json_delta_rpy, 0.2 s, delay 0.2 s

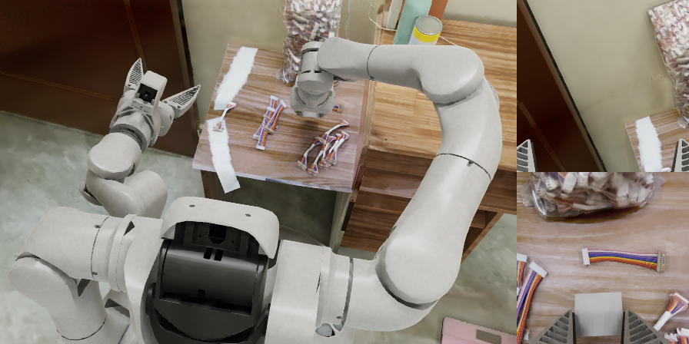R 623 -65 68, 38 1 -93, 5 -100 0, 41. L 467 232 313, 93 1 -37, -11 -95 -30, 119. Camera -240 -88 1174, 51 9 -85, 18 -98 0

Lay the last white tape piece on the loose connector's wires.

{"right": {"position": {"x": 14.5, "y": -10.1, "z": -6.4}, "rotation": {"roll": -0.3, "pitch": 0.1, "yaw": -1.0}, "grip": 0.25}}
